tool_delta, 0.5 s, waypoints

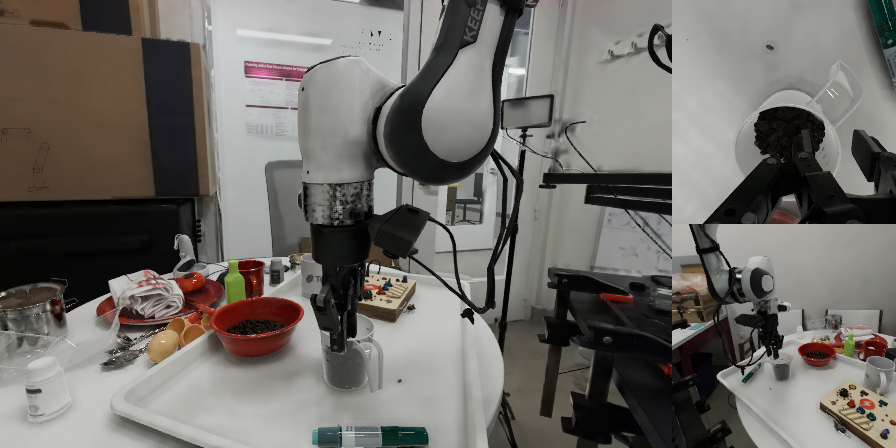R 12 229 409, 5 100 6, -39 8 -92, 32. Camera 322, 0 18 98, 100 -1 0

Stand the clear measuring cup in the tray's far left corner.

R491504510501497501501
